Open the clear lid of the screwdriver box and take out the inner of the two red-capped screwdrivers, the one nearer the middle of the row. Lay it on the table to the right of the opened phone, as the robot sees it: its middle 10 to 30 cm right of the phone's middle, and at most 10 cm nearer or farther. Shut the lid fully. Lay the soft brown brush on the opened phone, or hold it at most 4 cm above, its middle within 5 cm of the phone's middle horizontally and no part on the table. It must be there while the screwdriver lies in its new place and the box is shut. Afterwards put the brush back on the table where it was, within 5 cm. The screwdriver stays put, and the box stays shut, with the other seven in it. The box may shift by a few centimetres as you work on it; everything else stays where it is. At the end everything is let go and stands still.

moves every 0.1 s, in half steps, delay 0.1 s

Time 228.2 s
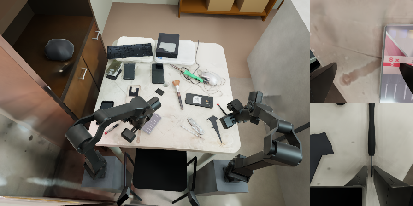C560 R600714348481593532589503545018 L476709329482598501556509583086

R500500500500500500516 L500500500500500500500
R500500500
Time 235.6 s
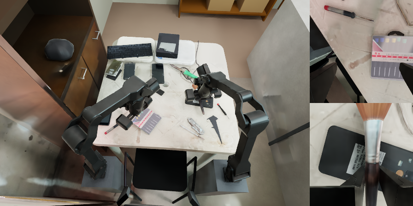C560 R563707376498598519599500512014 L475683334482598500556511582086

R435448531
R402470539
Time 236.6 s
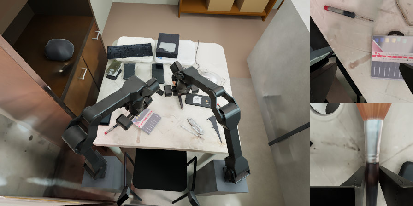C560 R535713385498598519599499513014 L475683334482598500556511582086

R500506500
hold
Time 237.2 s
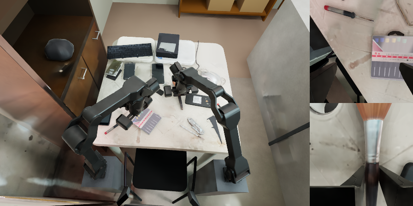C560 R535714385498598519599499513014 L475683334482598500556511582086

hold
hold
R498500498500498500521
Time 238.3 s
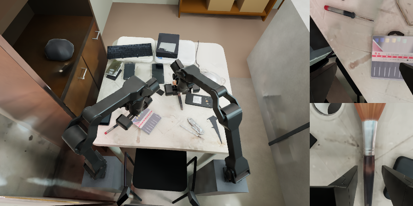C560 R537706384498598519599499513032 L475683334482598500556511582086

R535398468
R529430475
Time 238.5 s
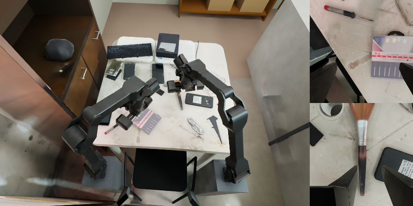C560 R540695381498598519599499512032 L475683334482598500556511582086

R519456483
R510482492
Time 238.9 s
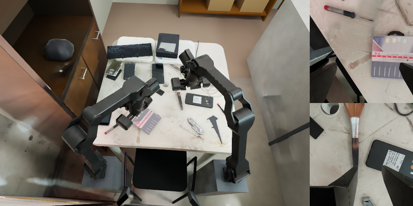C560 R543687378499598519599499512032 L475683334482598500556511582086

hold
hold
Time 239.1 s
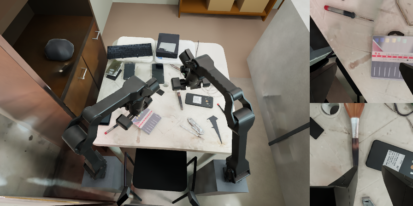C560 R543687378499598519599499512032 L475683334482598500556511582086

hold
hold
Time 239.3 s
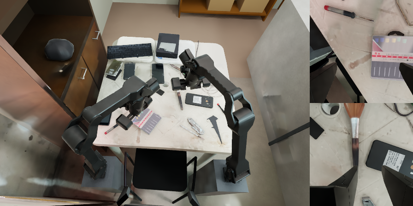C560 R543687378498598520599499512032 L475683334482598500556511582086

hold
hold
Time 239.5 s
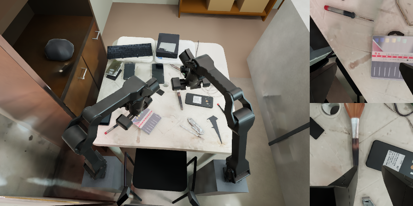C560 R543687378498598519599499512032 L475683334482598500556511582086

hold
hold
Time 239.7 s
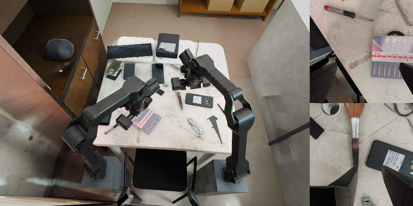C560 R543687378498598519599499512032 L475683334482598500556511582086

hold
hold
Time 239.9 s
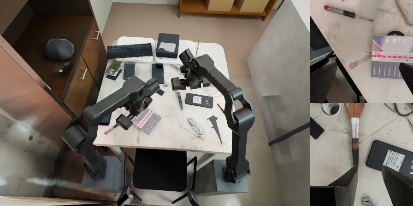C560 R543687378498598519599499512032 L475683334482598500556511582086

hold
hold
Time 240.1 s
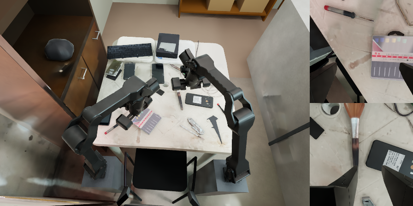C560 R543687378498598519599499512032 L475683334482598500556511582086

done
